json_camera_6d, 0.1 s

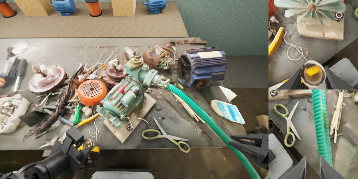R 344 178 379, -58 -7 81, 68 -59 44, 21. L -172 202 398, 35 -1 94, 82 49 -30, 35. Camera 556, -1 -50 -87
{"right": {"position": [0.344, 0.178, 0.379], "rotation": [-0.449, -0.803, -0.392, 0.677, -0.592, 0.437], "gripper": 0.021}, "left": {"position": [-0.172, 0.202, 0.398], "rotation": [0.453, -0.873, -0.180, 0.821, 0.487, -0.297], "gripper": 0.035}}

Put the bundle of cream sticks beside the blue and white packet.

{"right": {"position": [0.381, 0.148, 0.398], "rotation": [-0.386, -0.834, -0.395, 0.697, -0.544, 0.467], "gripper": 0.022}, "left": {"position": [-0.172, 0.202, 0.398], "rotation": [0.453, -0.873, -0.180, 0.821, 0.487, -0.297], "gripper": 0.000}}
